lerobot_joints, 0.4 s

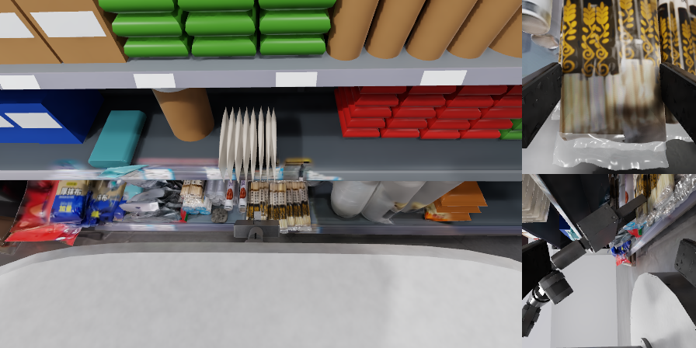R joints 107 -77 -78 16 105 96 -84, 260 -218 199, 50 87 -2, -2 -1 -100, 94. L joints -92 -112 148 -34 55 49 -94, 442 42 114, 57 0 -83, 0 -100 0, 68. Torso joints 28. Base. Camera 62 -1 1122, 52 3 -86, 2 -100 -3
{"right_j1.pos": 107.3, "right_j2.pos": -77.4, "right_j3.pos": -77.7, "right_j4.pos": 15.9, "right_j5.pos": 104.7, "right_j6.pos": 95.8, "right_j7.pos": -83.7, "right_grip.pos": 100, "left_j1.pos": -92.5, "left_j2.pos": -112.5, "left_j3.pos": 147.6, "left_j4.pos": -34.0, "left_j5.pos": 55.2, "left_j6.pos": 49.0, "left_j7.pos": -94.4, "left_grip.pos": 72, "t1.pos": 27.7, "forward.pos": 0.0, "left.pos": 0.0, "turn_left.pos": 0.0}

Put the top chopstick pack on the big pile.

{"right_j1.pos": 107.3, "right_j2.pos": -77.4, "right_j3.pos": -77.7, "right_j4.pos": 15.9, "right_j5.pos": 104.7, "right_j6.pos": 95.8, "right_j7.pos": -83.7, "right_grip.pos": 100, "left_j1.pos": -92.5, "left_j2.pos": -112.7, "left_j3.pos": 147.8, "left_j4.pos": -33.2, "left_j5.pos": 55.7, "left_j6.pos": 49.0, "left_j7.pos": -95.1, "left_grip.pos": 88, "t1.pos": 27.7, "forward.pos": -0.1, "left.pos": 0.2, "turn_left.pos": 0.0}
